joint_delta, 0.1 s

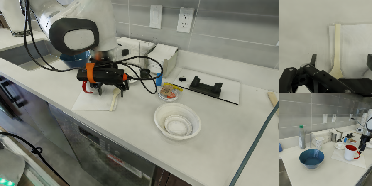R joints 10 -3 -26 -158 7 158 -48, 393 -106 44, 7 5 -100, -45 89 1, 87. Camera 70 -431 411, 67 40 -62, 51 -86 1

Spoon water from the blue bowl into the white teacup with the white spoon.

R508526500503551526456500
